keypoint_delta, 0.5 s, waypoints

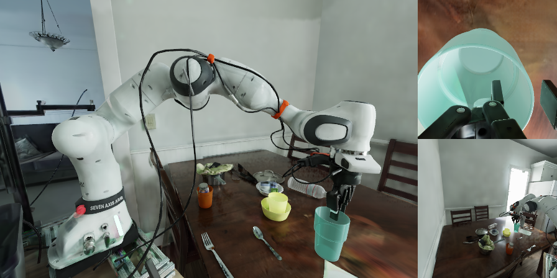R 395 357 469, -4 100 -1, 85 4 53, 36. Camera 485, -1 21 98, 100 3 0

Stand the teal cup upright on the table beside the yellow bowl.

R504501500537503522476499483
